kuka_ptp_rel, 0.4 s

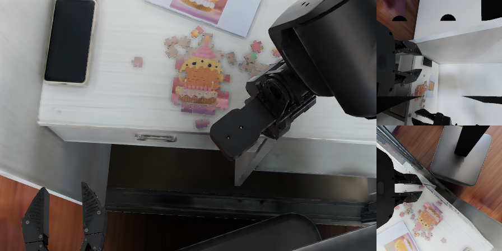R joints -104 -42 128 -135 -47 57 25, 303 -146 45, 0 1 -100, 93 36 1, 21. L joints 67 32 -6 -141 7 -10 21, 266 175 142, 95 -15 -26, -17 -99 -2, 50. Camera 149 33 797, 24 -7 -97, -30 -95 0

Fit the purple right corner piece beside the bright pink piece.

R: PTP_REL {A1 -1.97, A2 1.68, A3 5.34, A4 0.92, A5 6.02, A6 -5.96, A7 2.26}
R: GRIP(22.0)
